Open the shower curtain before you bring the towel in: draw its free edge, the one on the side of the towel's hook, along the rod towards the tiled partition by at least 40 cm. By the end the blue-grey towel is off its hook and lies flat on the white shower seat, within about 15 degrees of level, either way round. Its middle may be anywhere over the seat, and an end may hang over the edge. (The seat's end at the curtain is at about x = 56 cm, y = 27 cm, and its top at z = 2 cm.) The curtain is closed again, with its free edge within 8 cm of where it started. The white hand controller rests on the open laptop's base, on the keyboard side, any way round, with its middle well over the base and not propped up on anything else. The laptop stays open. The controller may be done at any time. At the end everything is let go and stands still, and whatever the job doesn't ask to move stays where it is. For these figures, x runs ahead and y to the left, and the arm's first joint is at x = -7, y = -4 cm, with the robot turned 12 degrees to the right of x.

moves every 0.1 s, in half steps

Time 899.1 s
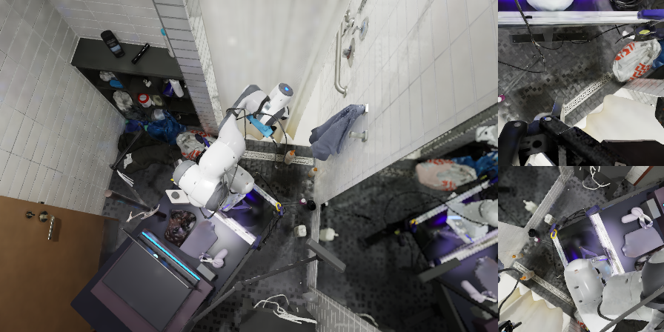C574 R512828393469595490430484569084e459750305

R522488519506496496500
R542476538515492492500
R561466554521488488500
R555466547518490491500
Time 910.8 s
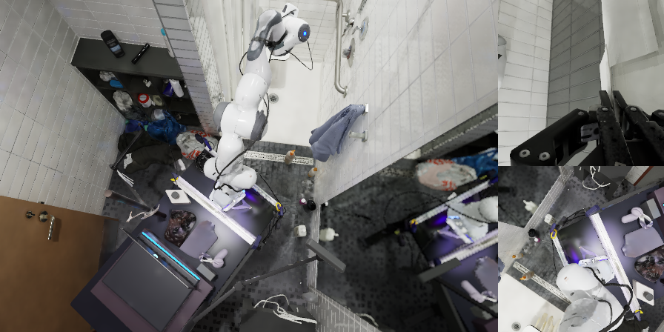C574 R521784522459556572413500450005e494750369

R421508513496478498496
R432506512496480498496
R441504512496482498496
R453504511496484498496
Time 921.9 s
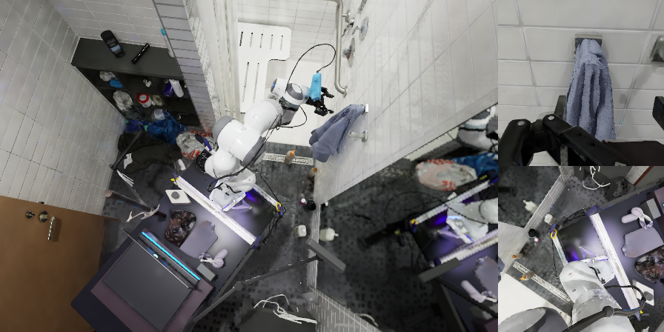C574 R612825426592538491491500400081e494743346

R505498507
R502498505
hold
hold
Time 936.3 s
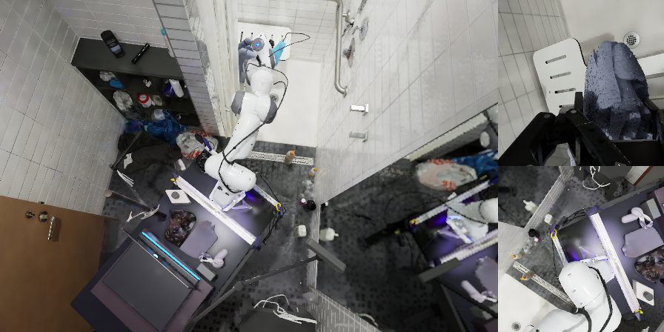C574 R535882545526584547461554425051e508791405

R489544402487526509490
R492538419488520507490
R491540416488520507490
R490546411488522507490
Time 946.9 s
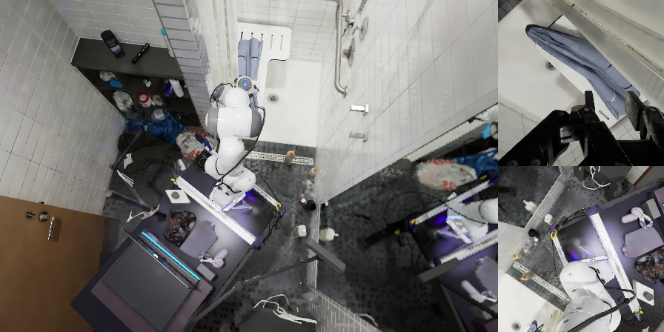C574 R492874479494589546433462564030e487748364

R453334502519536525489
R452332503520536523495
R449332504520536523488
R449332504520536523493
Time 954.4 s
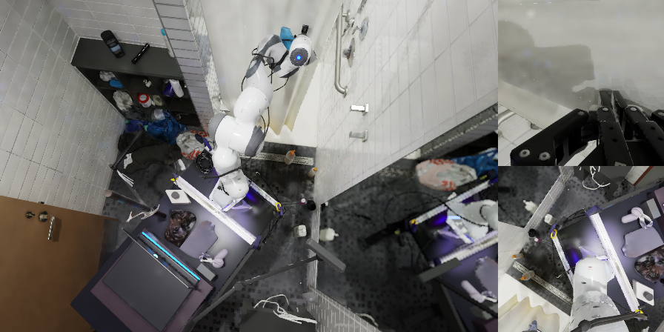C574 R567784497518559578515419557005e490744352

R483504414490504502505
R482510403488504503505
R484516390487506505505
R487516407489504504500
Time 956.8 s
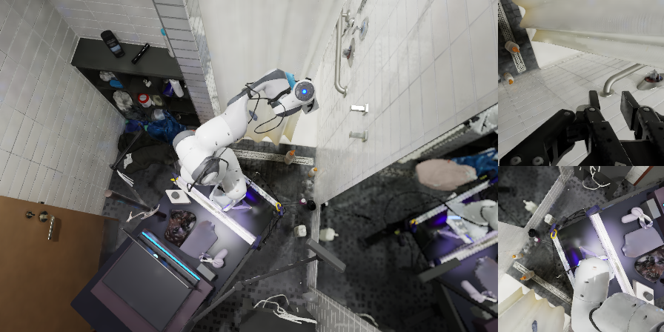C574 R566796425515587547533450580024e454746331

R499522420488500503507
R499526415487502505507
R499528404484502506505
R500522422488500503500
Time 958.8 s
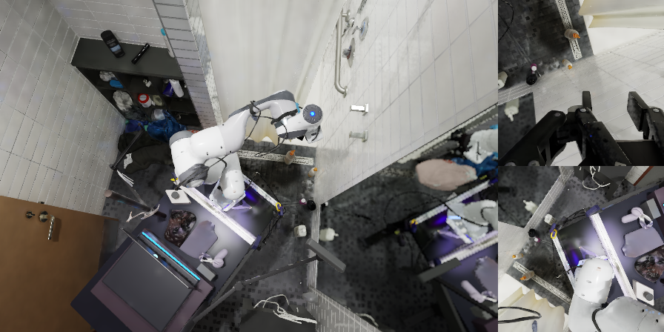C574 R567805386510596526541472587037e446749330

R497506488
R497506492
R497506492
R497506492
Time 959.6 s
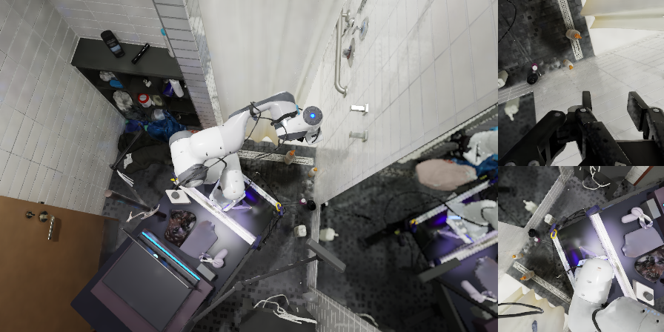C574 R566806385509596526540472588037e446750330

hold
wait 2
R502508472494502504500
R504514442489504504500
R504518418486504506500
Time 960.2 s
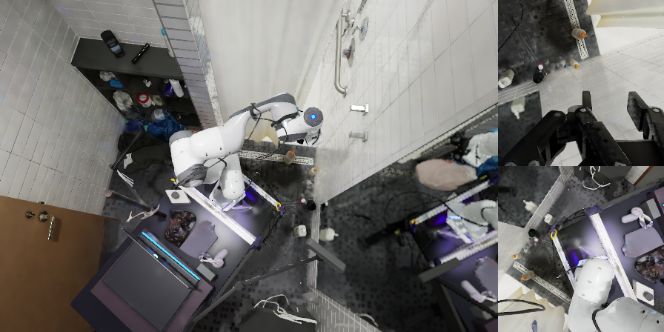C574 R566807380508597523541476588037e446750330

R504514431489504504500
R502514430489504504507
R501516425487504505507
R499520415486504506506
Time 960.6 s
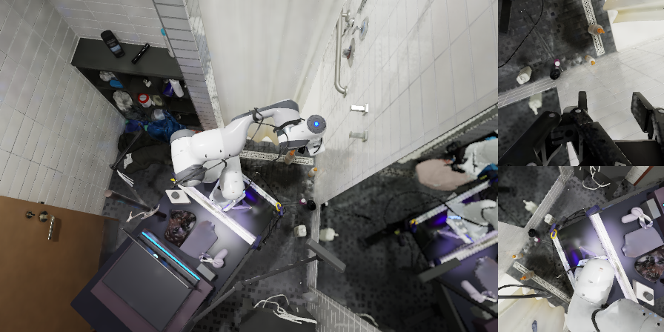C574 R567809369506598517543482588045e445750331

R499516433489504504500
R498516430489506504500
R495516427489508504500
R494516415489510504500
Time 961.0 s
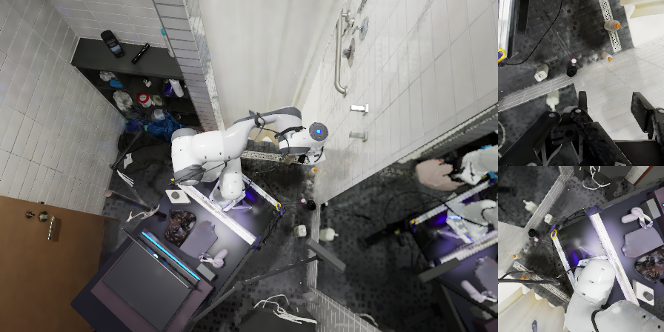C574 R566812356503599510547489588045e445750332

R494512433492508503500
R491512431492510503507
R488514428492514503507
R485516415492516503506
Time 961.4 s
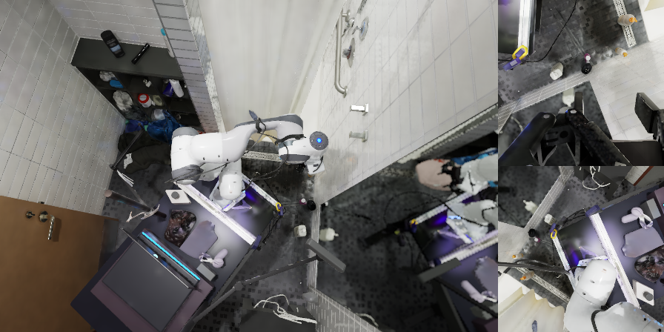C574 R565815344502600506552494585052e444750334

R488512432493514501500
R484512432495516502500
R481512429495520502500
R477514418495524502500
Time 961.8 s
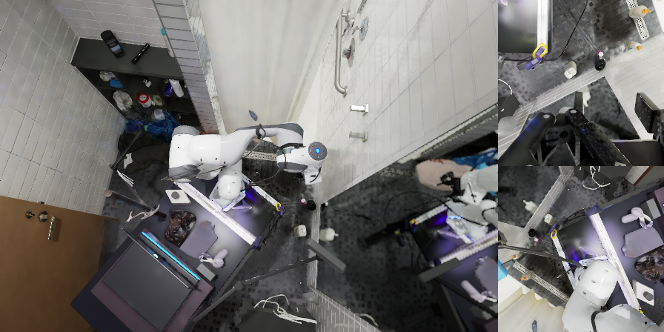C574 R563817332500600503560498580052e442751336

R482510436496520500500
R477510436496524500508
R475510432496528500508
R469512421496534500506
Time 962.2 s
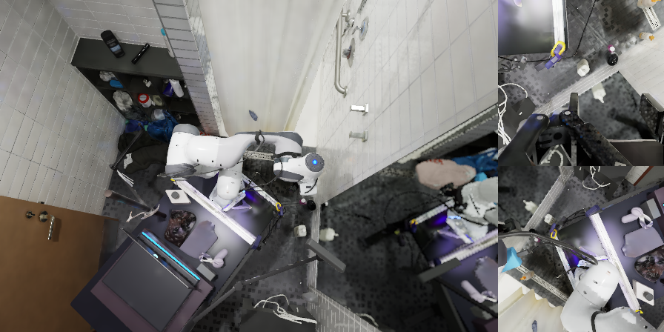C574 R559818321500600501568500573060e440752338

R476510440498528499500e482510505
R474510439499530497500e482510505
R472510438499532497500
R468510429499536497500
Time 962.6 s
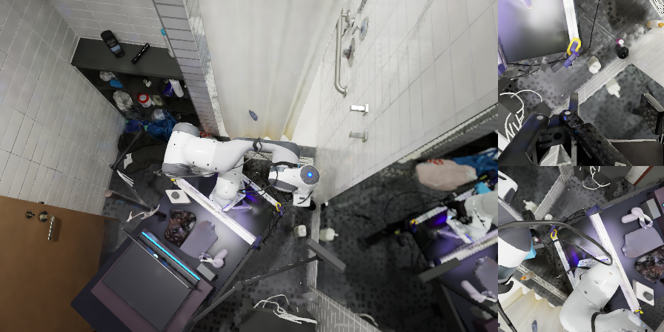C574 R554820310499600501578500563060e438754340

R465510421499540497507
R463512420498542499507
R465512425498540499506
R464514427498542499500
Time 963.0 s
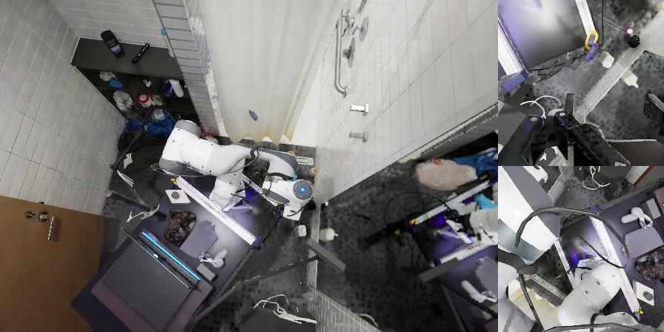C574 R548822299499600501587500549067e437755343

R462514426499544497500
R466512437497540496500
R461514437497542496505
R458514435495546496505
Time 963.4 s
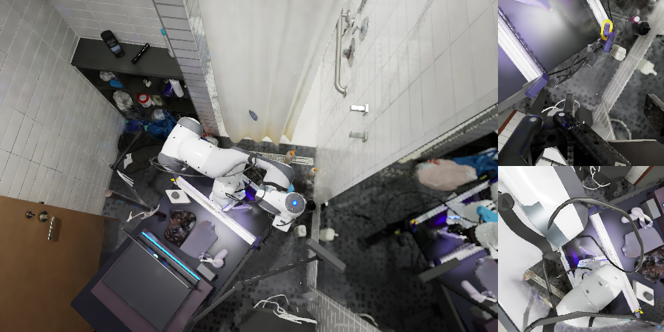C574 R540824288498600502596501529070e437755347

R468512447495538496500
R462514446495542496500
R454516447495546496500
R465514457495538496500
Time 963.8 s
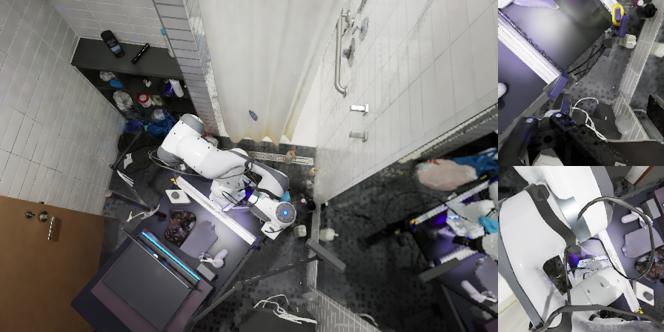C574 R532826280498600502599501510072e437756352

R460516454495540496500
R454516452495546496500
R465514461495538496500
R459516456495540496506
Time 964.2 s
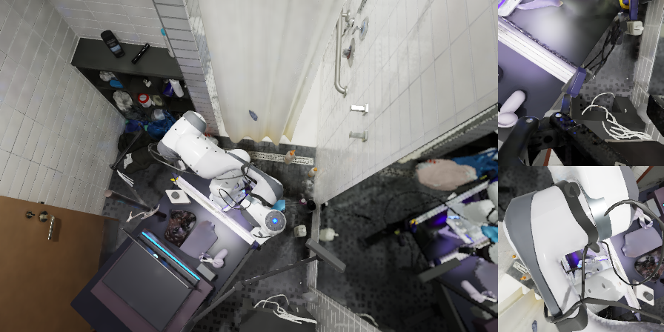C574 R524828274499600502600501491072e438757356

R454516452495544496506
R464514459495538497505
R458516453496540498500
R453518451496544498500
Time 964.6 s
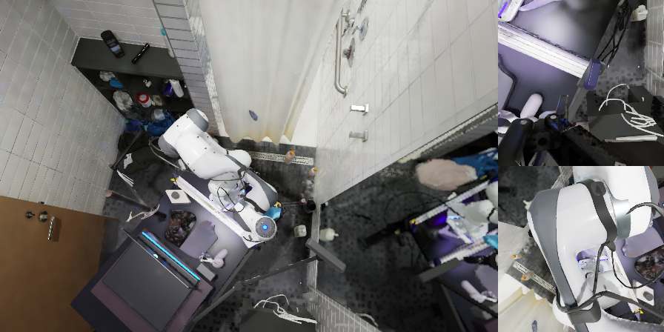C574 R517830269499600502597501475078e439757359

R463514456496538498500
R456520452496540498500
R450524452498544499500
R459524456497538501500
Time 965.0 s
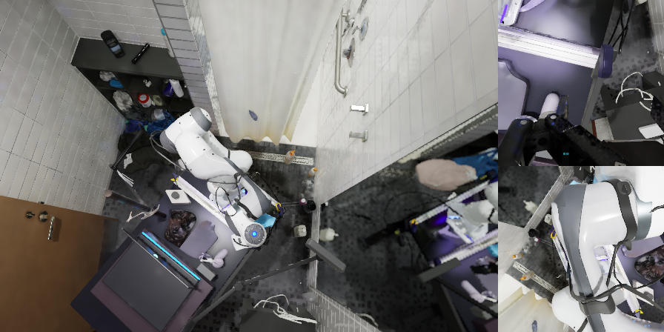C574 R507833263500600502589501455078e441757362

R451528454499540502500
R446532454499542502500
R452530457499538502500e520486492
R445534458499540502500
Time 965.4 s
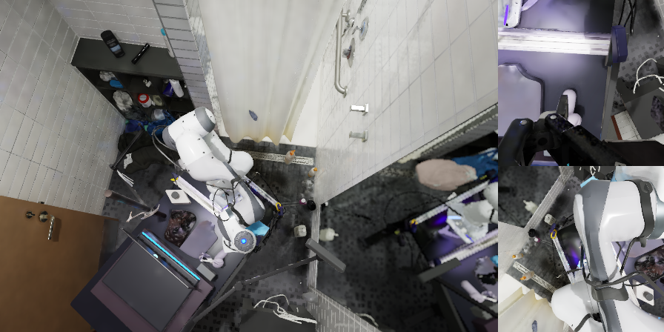C574 R499836258499600503581502442078e444756363

R440536458499542502500
R443536462499540502500
R437538461501540503500
R433540459500542504500
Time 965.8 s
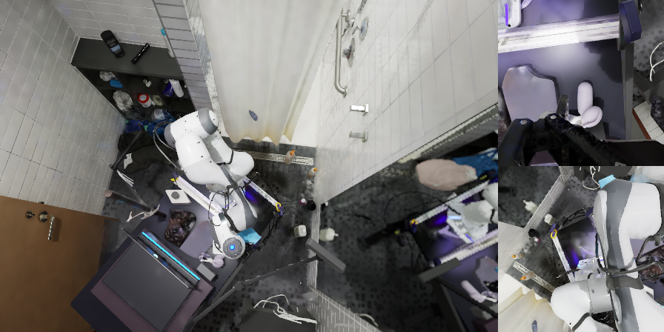C574 R488841255499600504569504428078e446754363

R438538459500540504500
R434540457502540505500
R430542457502542505500
R434538457502540505500
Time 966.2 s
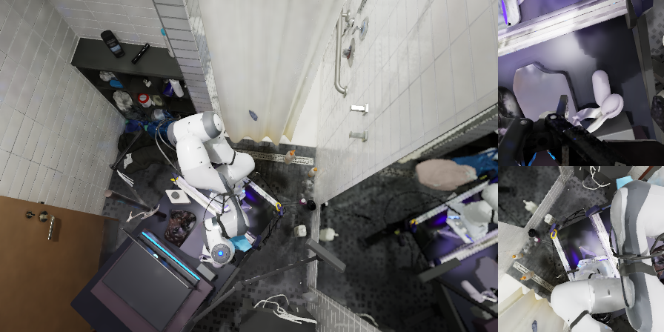C574 R476848251499600507553506415078e451751360

R429536453502542505500
R426536451502542505500
R429532450503540508500
R427538449503542508500
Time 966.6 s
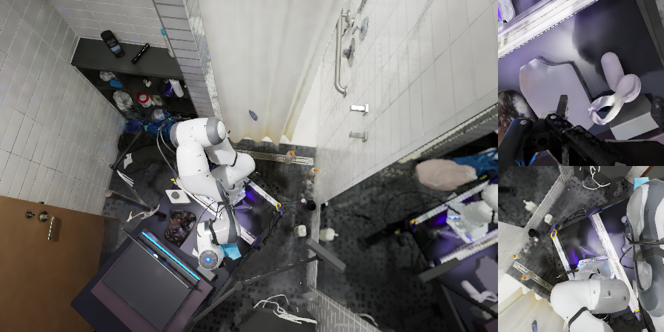C574 R466853247500600509537509407078e454748355

R428544446503544508500
R436542449503540508500
R449554444504542506500
R462562440502544505500
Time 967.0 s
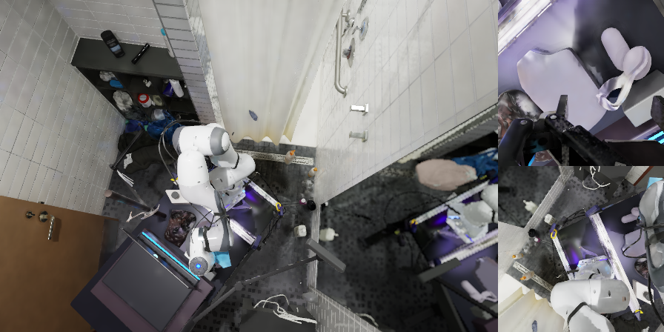C574 R456860243500599511519511402078e459745346

R471564440502542505500
R482564440502536505500
R494558444502530505500
R500550449499524506500
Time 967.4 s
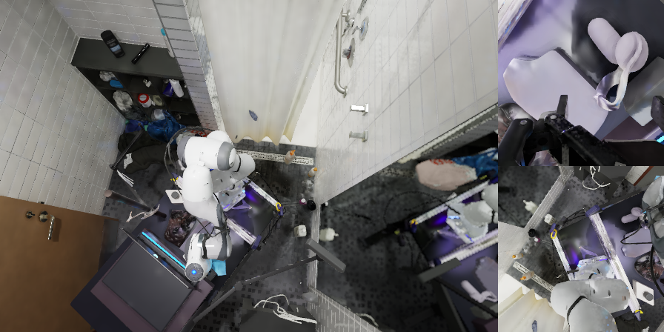C574 R453869239502599512503512401078e465743333

R503540453499520506500
R503532457498518504500
R503524461498516504500
R502520463498514504500
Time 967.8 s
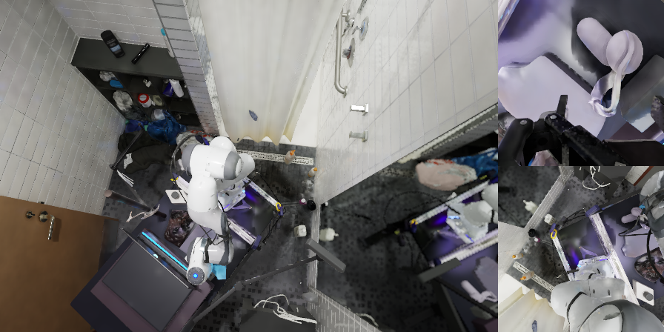C574 R453874236502599513497513401078e470743325

R503518466496514503500
R505518467496512503500
R504518469496512503500
R503512470496510503500
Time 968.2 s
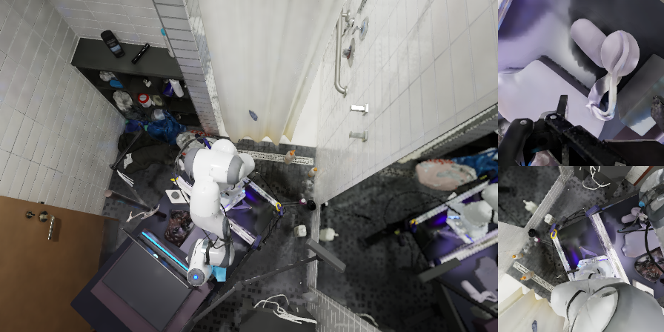C574 R454877235502599513494513401078e472743322

R502508472496508503500
R503502475496506503500
R503500475496506503500
R505500476496506503500
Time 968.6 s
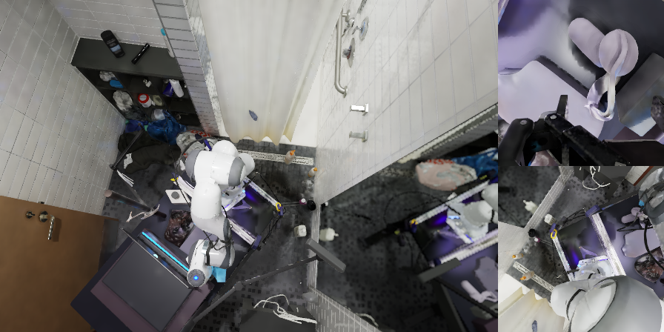C574 R453878234502599513492513401078e473743320

R505500476496506503500
R504500482
R502502487
R501502494
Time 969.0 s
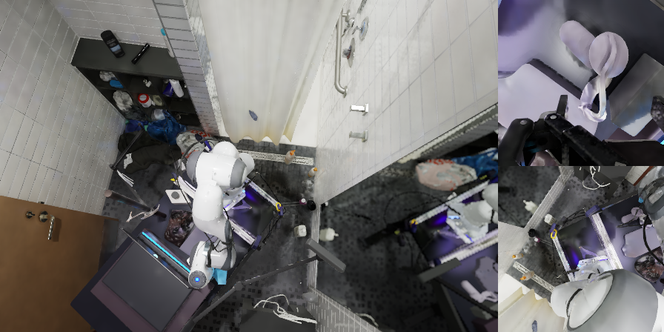C574 R454878231501599512490512401078e474744319

hold
hold
hold
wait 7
R500526504
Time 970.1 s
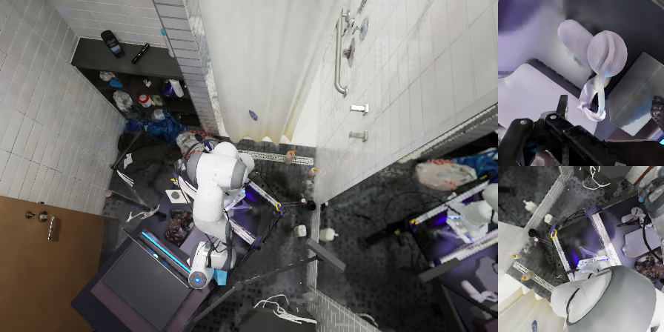C574 R454878231501599512489512401078e475744318

R500548509499498497500
R497558510
R494564513502494501500
R490560511503494504500
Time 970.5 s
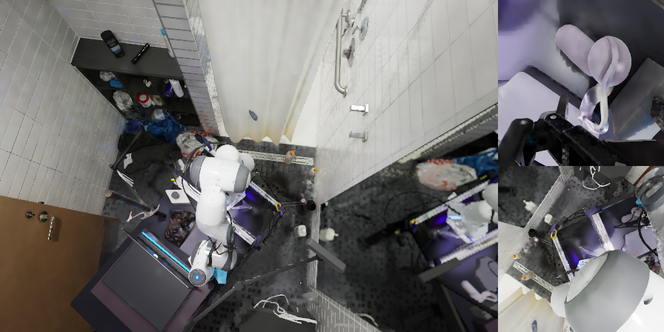C574 R455884232503599511488511401078e478745314

R492554507503494504500
R493546505503494504500
R495540506501494503500
R496528505501494503500
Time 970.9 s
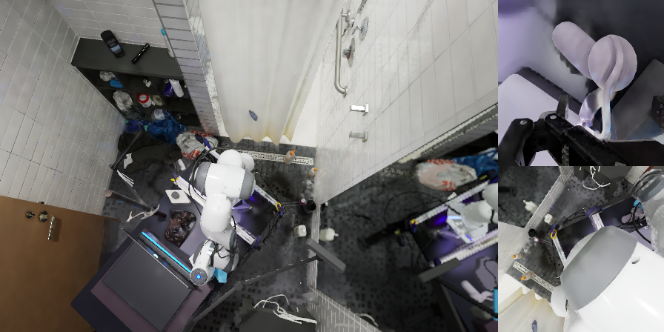C574 R454889232502599511489511401078e482746309

R500500500500500500500
R500500500
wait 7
R499462497
R501422494500496500500
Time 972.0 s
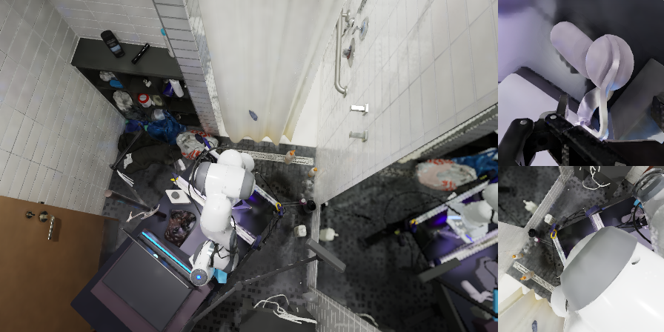C574 R454887231501599511489511401078e481746310

R510422503496482503500
R522436515491468505500
R530464530490458506500
R538486541490454506500
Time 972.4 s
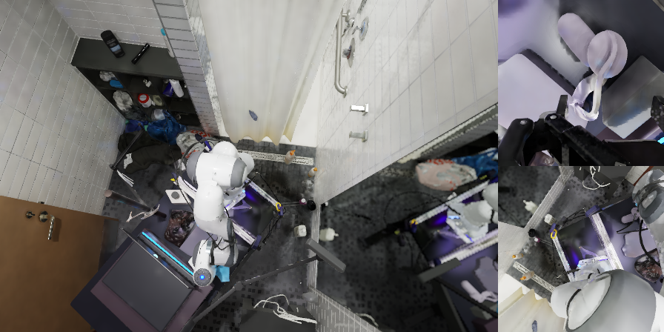C574 R455879231495600508504509400078e474744320

R543496540488452506500
R541500535488450507500
R537500533485448508500
R535498533485448508500
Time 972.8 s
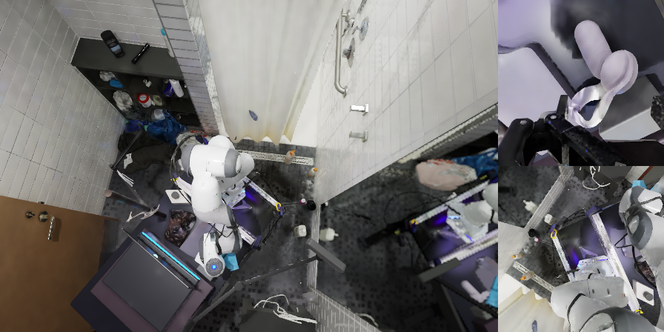C574 R460879235488599502529505404078e469743328

R525498527489462504500
R523496526489466504500
R518496522489466504500
R516496521491464505500
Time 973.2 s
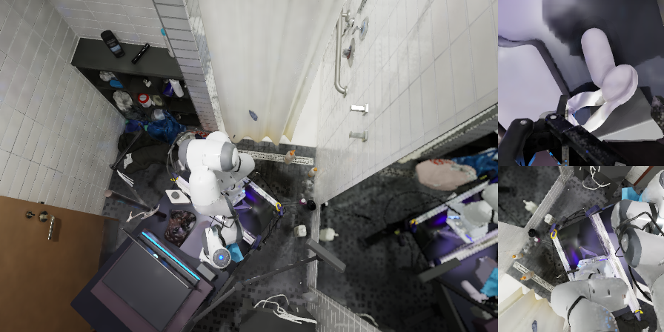C574 R464879238486599496544502410078e466743333

R514496518492472503500
R512496517492474503500
R510496516492472503500
R512498517493470505500
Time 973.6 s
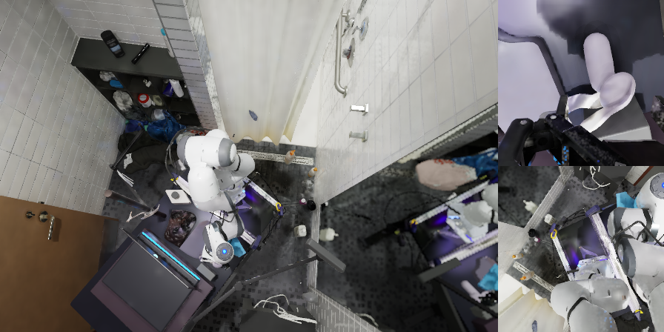C574 R465879239485598491554501416078e464743336

R513498519493470505500
R510498516494476504500e483506532
R506498512496484500500
R503496508496488500500
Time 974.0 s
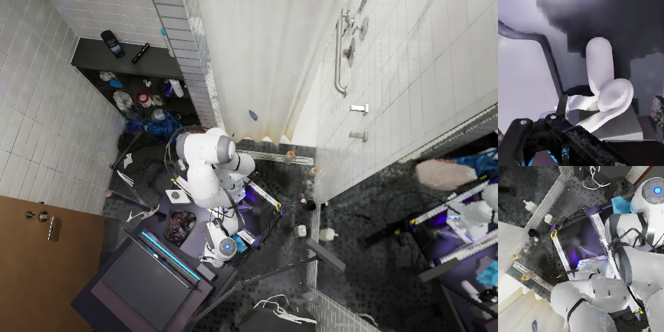C574 R467879241483598488560501420078e463744339

R502498505498492499500
R502498505498492499500
R499500506498492499500
R500500504498494499500
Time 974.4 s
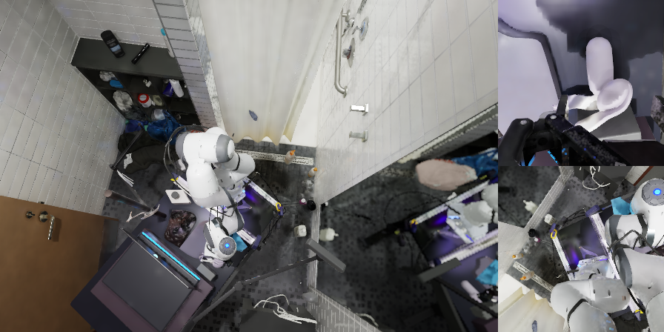C574 R467879241484598488562500422078e462744340

R500500504
hold
hold
hold
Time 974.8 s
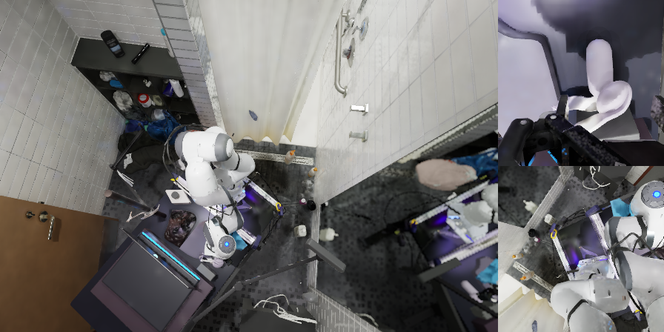C574 R467879242485598487564500423078e462744341

hold
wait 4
R500530500
R500560500
R497572501
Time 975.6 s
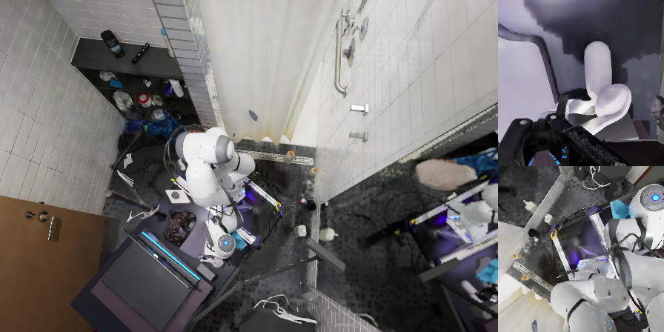C574 R468882242486598485564498423078e463744338

R495588502
R494592499504502506500
R495582497504502506500
R494576495504502506500
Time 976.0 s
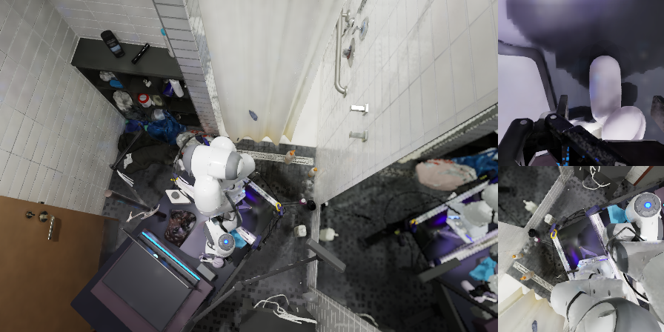C574 R468892243487598486565498424078e470743326

R495568491502504505500
R494558488502506505500
R495550487502506505500
R496540485502506505500
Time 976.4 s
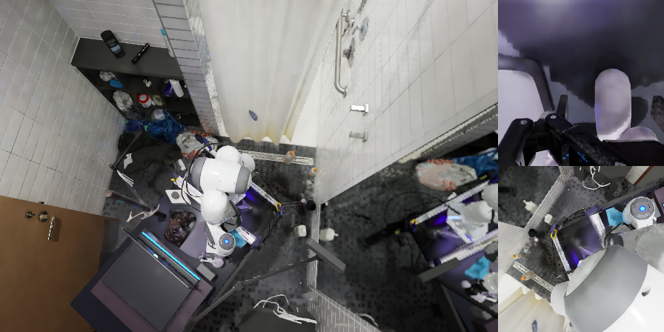C574 R467901244487598486565498424078e478745313

R496534485500504504500
R498530486500504504500
R500528487
R502528487502504505500
